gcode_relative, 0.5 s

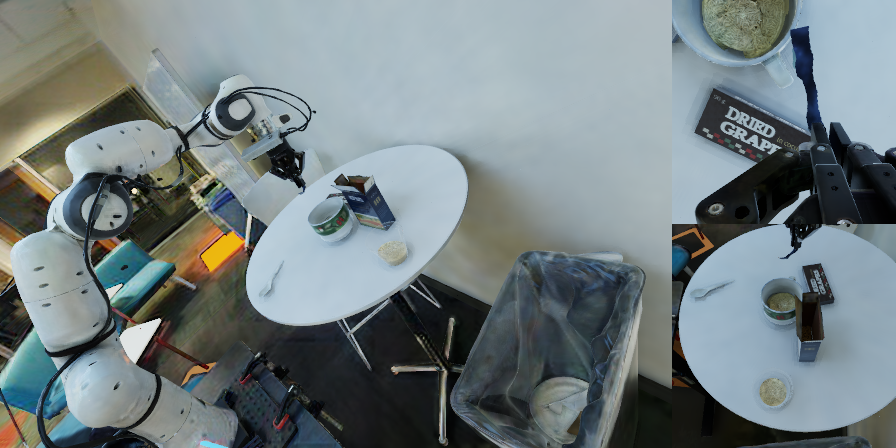R 662 107 151, -9 -10 -99, -56 82 -3, 8. Camera 239 -762 519, 39 77 -50, 60 -63 -50

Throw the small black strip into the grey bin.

G91 G1 X-13.7 Y-2.9 Z45.8 A2.0 B-2.8 C-2.9 S0.0
